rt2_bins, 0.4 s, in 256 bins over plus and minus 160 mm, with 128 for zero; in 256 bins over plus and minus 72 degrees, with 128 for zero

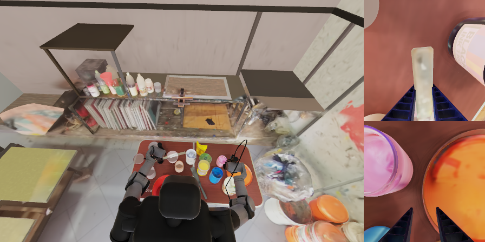R 446 -448 74, 36 -11 -93, -29 -96 0, 36. L 510 190 72, 19 7 -98, 92 32 21, 25. Camera -43 -34 1349, 63 3 -77, 5 -100 1

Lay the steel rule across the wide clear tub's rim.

0 130 128 123 128 128 128 167 128 128 128 128 128 128 142
